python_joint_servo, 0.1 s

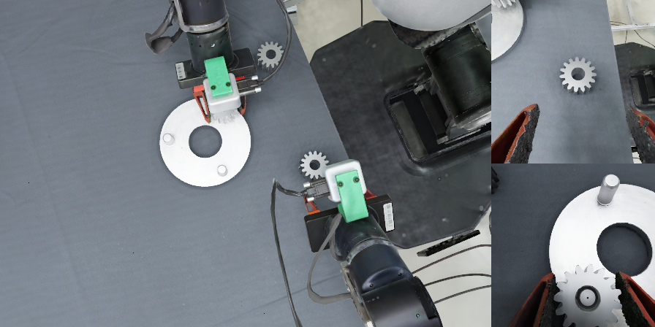R joints -3 135 -42 -56 -54 15, 241 -62 33, 11 63 -77, 99 -16 0, 42. L joints 4 120 -29 42 52 7, 152 119 78, -8 -63 -77, -99 12 1, 61. Camera 294 153 823, -6 -16 -99, -93 38 0
right.servo_j([-0.055, 2.352, -0.729, -0.973, -0.943, 0.254])
right.gripper.move(0.042)
left.servo_j([0.067, 2.090, -0.508, 0.729, 0.903, 0.128])
left.gripper.move(0.061)

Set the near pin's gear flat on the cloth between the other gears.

right.servo_j([-0.024, 2.339, -0.696, -0.951, -0.951, 0.277])
right.gripper.move(0.025)
left.servo_j([0.062, 2.081, -0.504, 0.720, 0.895, 0.141])
left.gripper.move(0.062)
